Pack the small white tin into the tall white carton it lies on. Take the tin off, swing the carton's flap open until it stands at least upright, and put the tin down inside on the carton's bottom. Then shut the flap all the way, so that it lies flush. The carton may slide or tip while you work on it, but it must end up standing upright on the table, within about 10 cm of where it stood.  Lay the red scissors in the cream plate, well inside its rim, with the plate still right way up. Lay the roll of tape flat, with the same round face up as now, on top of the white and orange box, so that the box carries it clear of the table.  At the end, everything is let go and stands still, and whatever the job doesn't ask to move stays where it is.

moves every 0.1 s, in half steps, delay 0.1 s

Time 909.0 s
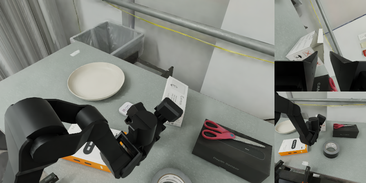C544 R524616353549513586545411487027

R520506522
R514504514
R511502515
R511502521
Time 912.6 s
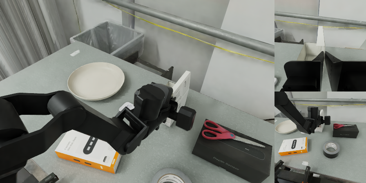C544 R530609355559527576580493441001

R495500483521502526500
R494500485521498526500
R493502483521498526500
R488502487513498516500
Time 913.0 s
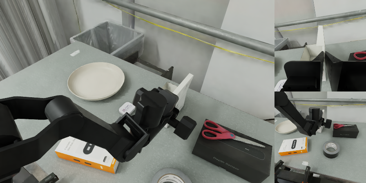C544 R529609352555526579578517440001

R484500492504500505500
R481502495
R481508495
R488506496500500500526
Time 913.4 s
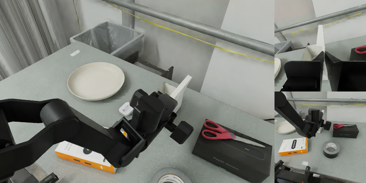C544 R526609350554525580577523441001

R495504498500500500526
R497502499501500502516
hold
R492496490
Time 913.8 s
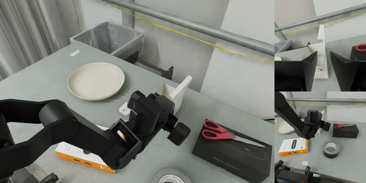C544 R524610350554526580577524441027

R485492480
R483492475
R483492475
R485494480
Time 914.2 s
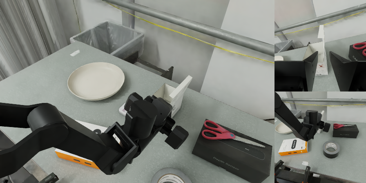C544 R522609346554526580577524441025

R481500484486498503540
R479500485476496505540
R483502490478498505530
R483502490480498504509
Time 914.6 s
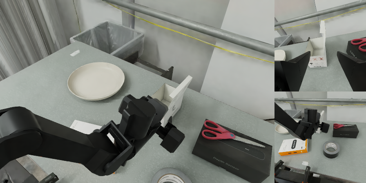C544 R518609342551536578577520440065

R480502489478498505500
R480502489479498507500
R485500489481498506500
R485498491482498503500
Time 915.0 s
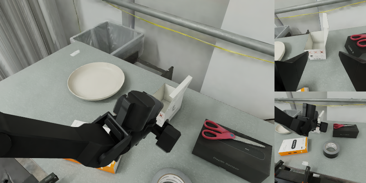C544 R514609340549548573578514439069

R484500492482498503500
R486500493486498503500
R489500494488498503500
R489500494488498503500
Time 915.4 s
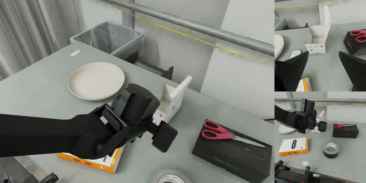C544 R511610338546558567578509439069

R489500494488498503500
R491500493488500503500
R493498494490500502500
R494498496492500501500
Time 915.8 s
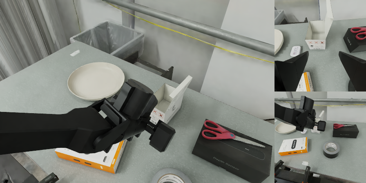C544 R509610337544564563579506439069

R495498498
R495500498494500500500
R492500497492498501500
R491500495491498504500
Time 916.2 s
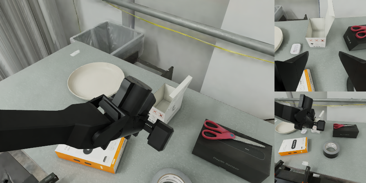C544 R508610336543568560579504439069

R493500494493500503500
R493500494492500501500
R492498497492498501500
R494498496490498502500
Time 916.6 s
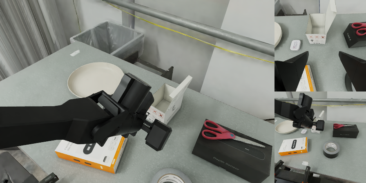C544 R506611335541572556579502439069

R495498498494500500500
hold
hold
hold
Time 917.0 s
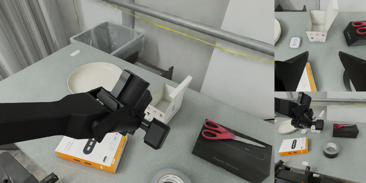C544 R505611334541575553580499440069

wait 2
R498508516
R488534559499500503500
R469566612
R443592645
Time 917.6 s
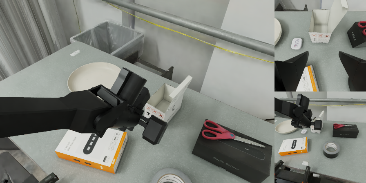C544 R503615342540575553580500440069

R421602645
R417594619
R436564576
R474526530
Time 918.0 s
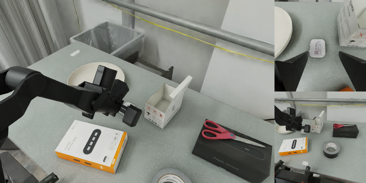C544 R486636369540575552580499440069

R496504506
hold
hold
hold
